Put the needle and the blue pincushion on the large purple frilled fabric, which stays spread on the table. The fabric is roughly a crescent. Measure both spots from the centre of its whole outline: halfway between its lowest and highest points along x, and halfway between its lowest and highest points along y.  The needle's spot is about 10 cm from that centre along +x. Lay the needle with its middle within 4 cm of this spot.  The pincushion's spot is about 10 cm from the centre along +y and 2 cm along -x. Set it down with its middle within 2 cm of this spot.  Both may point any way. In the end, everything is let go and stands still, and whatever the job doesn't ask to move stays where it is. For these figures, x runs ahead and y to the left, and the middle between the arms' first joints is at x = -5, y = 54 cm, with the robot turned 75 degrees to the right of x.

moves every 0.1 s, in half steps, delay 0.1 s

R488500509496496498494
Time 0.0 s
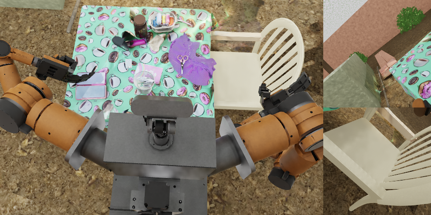C568 R640805402503563577400500504150e639796309 L375804440505535594600498495151e330789366

R477502517492492496494
R458502530488484493487
R440502541481478491488
R431502548479474491484e503502516
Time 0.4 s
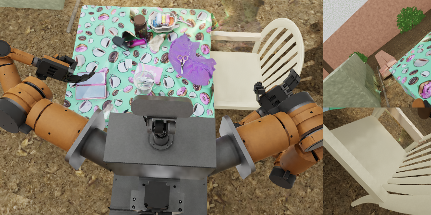C568 R633806407499570571400505495132e639797311 L375804440505535594600498495151e330789366

R425502554477472489484
R425500554477472489483
R423500556477472489483
R423502556477472489483
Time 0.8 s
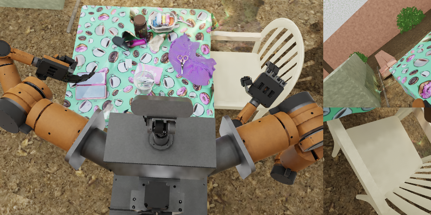C568 R616807419492583556405510472099e640797316 L375804440505535594600498495151e330789366

R423500554477470489484e505504552
R423502554477472489484e501504556
R423500556477472489484
R419508553481474487487
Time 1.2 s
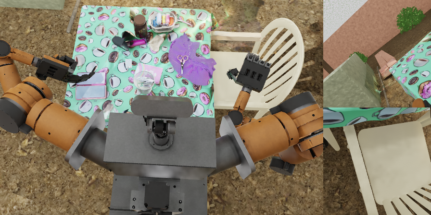C568 R599809431490593536415511449067e639798327 L375804440505535594600498495151e330789366

R417516551485478485486
R415522549485478483487
R411522549487478483488
R416522545489480483489
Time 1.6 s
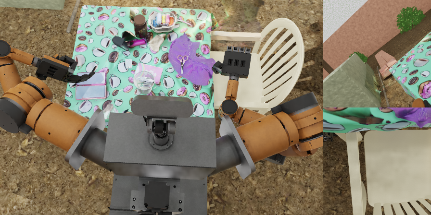C568 R580813442498597522427514433040e632799338 L375804440505535594600498495151e330789366

R422522542489482485489e462488564
R436518536491486488493e469486560
R448510529493488490493
R465508520496492492500
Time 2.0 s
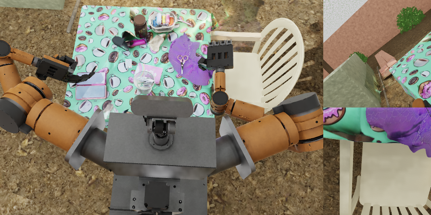C568 R564818450507599514438515423022e624797350 L375804440505535594600498495151e330789366

R477504513498496496500
R488502505
Re505496512
Re507496510
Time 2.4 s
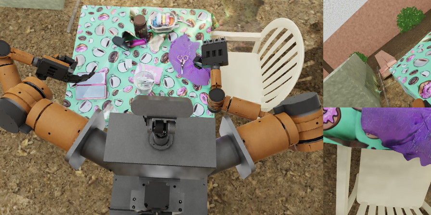C568 R560819452509599513441516421022e621796353 L375804440505535594600498495151e330789366

hold
hold
hold
hold
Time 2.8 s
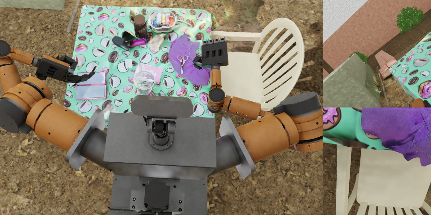C568 R560819452509599513441516421022e621796354 L375804440505535594600498495151e330789366

hold
R494508498500506500500
R488518495500512500500
R475530487500518500500
R469538484500526498500
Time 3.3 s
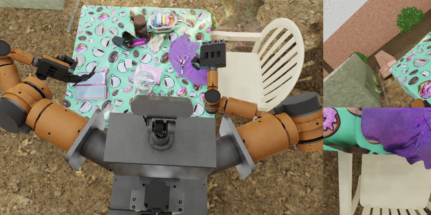C568 R559822451510599512435516425022e615795354 L375804440505535594600498495151e330789366

R469534484500524498507e417476515
R471530486500520500507e429472516
R480518493502514498500
R486510495500508500500
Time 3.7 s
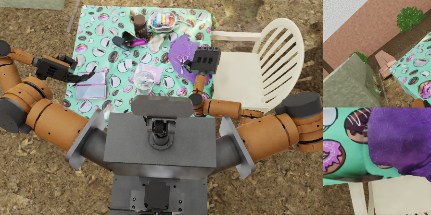C568 R553830448512599510423516438029e599791356 L375804440505535594600498495151e330789366

R492506496
hold
hold
hold
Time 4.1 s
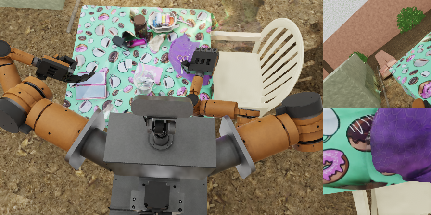C568 R552831448512599510422516440029e595790356 L375804440505535594600498495151e330789366

hold
R502512498
R504526496
R504526496
R502520498
R500514498
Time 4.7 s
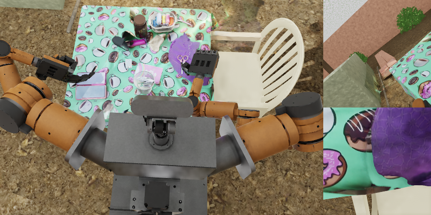C568 R552836447512599510422515440029e595790356 L375804440505535594600498495151e330789366

R500508500
R500506500e501492514
R500504500e501492516
hold
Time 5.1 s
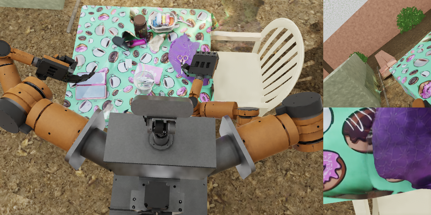C568 R552838447512599509422515440029e595789357 L375804440505535594600498495151e330789366

hold
hold
hold
R500500498498500502510
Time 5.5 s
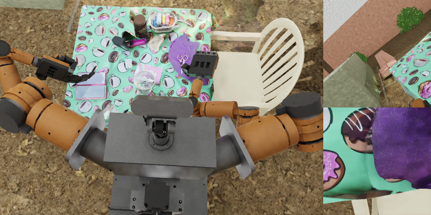C568 R552838447512599510422516440029e595789358 L375804440505535594600498495151e330789366

R502498498496500504510
R504498498496500506513
R504498498496500506510
R502498498494500504513e517496521
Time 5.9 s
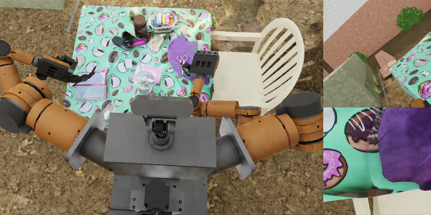C568 R552837446509599507421511439045e597789359 L375804440505535594600498495151e330789366

R502498498494500506509e515494525
R502496500498500504513
R504498498496500504509
R502498498496500506511
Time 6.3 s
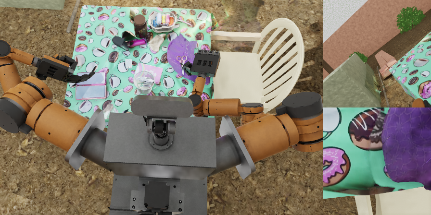C568 R553837446505600504421506439065e600789362 L375804440505535594600498495151e330789366

R502498498496500504508
Re509494516
Re505494514
hold
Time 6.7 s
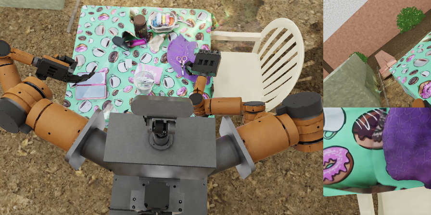C568 R553836445502600502421503439075e603788364 L375804440505535594600498495151e330789366

hold
hold
hold
hold
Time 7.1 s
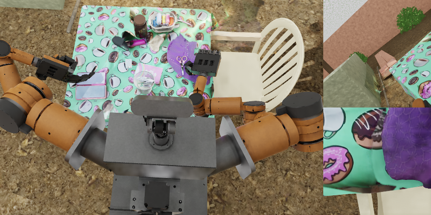C568 R553836445503600502421503439075e603788364 L375804440505535594600498495151e330789366

hold
hold
R500500498500506500500
R500500496500512500500
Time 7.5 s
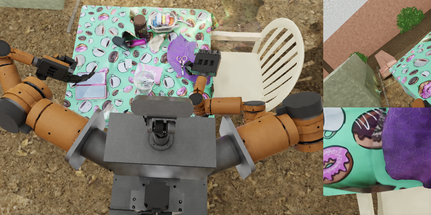C568 R553836445503600502420503440075e602788364 L375804440505535594600498495151e330789366

R496500492500514500500
R495500490500514500500
R496500492500514500500e464482504
R496500494500512500500e466480508
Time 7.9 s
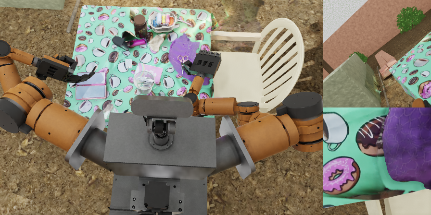C568 R553837444502600501414503449075e594786362 L375804440505535594600498495151e330789366

R496496498
hold
R500496500
R500494500
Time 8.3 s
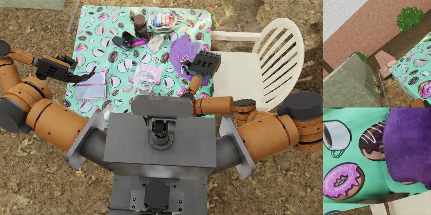C568 R553836443503600501412503452075e591784364 L375804440505535594600498495151e330789366

R502488506502494500495e524494527
R505482510502488498495e540496538
R513480525506470492481
R520484535510454491481
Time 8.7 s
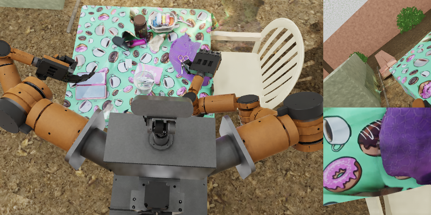C568 R553833445504600503417505444061e598783369 L375804440505535594600498495151e330789366

R526490533510456491485
R524492531509460489486
R517494523506472492495
R515498515504484496494
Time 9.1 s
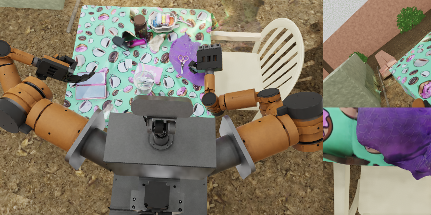C568 R556831452508599512440515421034e621783376 L375804440505535594600498495151e330789366

R506498508502492498500
R504500502
hold
hold
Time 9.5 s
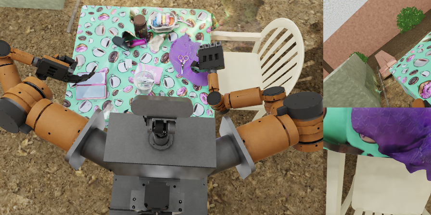C568 R558830453509599513445516418030e624782377 L375804440505535594600498495151e330789366

R490500495500506500500
R479500491500514500500
R467500488500518502500
R461500484500520502500
R467498486500514500500
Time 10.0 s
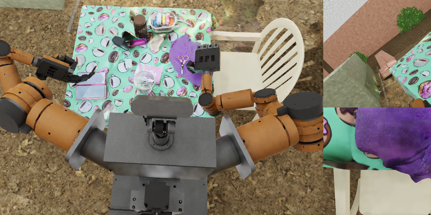C568 R553831451511599512435516426031e614784375 L375804440505535594600498495151e330789366

R475498489500508500500
R490500497
hold
hold
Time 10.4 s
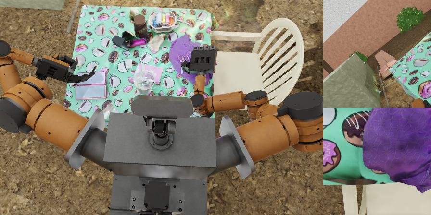C568 R549830450511599512431516429031e606784373 L375804440505535594600498495151e330789366

hold
R512506505498500498500
R525512513496500496500
R533520516496500496500
R539524520494500496500
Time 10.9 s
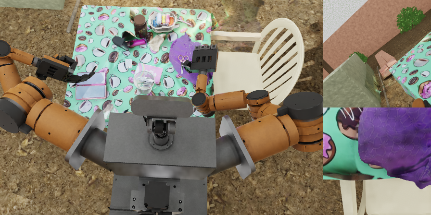C568 R553832451513599510432516429031e608784373 L375804440505535594600498495151e330789366

R527520513
R512516505
R504512502
R502508502
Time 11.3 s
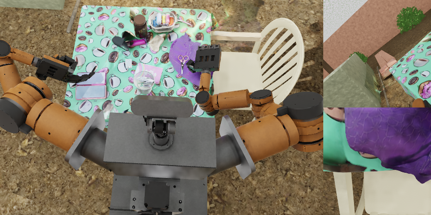C568 R557836454514599507432515429031e611784374 L375804440505535594600498495151e330789366

R500506500
R500506498
hold
hold
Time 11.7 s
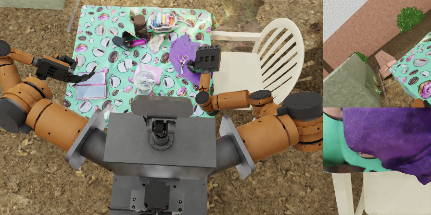C568 R558838454514599508432515429031e611784374 L375804440505535594600498495151e330789366

R500498498498504502509
R502496498496506502509
R502496498496504504513
R502498498496504506510
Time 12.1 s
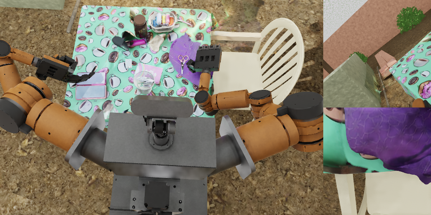C568 R558837453513599505430513430042e610784374 L375804440505535594600498495151e330789366

R502498498494504504514
R502496498496502502510
R502496498496502504513
R504498498494502506510
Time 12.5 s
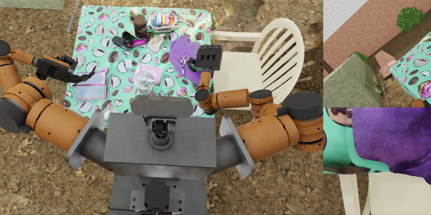C568 R558836453510600502428508432061e611784374 L375804440505535594600498495151e330789366

R504498500494502506512
R504500502494502506508
R502500504494502506512
R502500502492502506509
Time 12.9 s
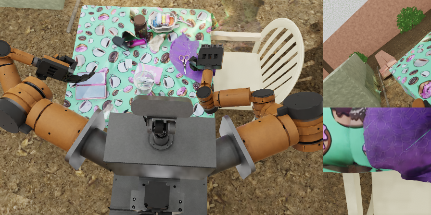C568 R559836453505600497426502432077e613783375 L375804440505535594600498495151e330789366

R504500502492502506512
R504498502494502506509
hold
hold
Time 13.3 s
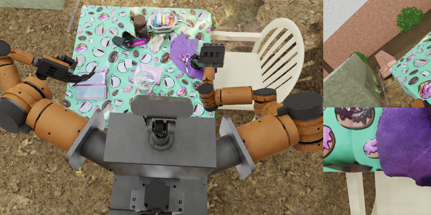C568 R559836453500600493425495434092e615783376 L375804440505535594600498495151e330789366

R500496502
R500492500
R500486502502496500495
R500480508504492500495
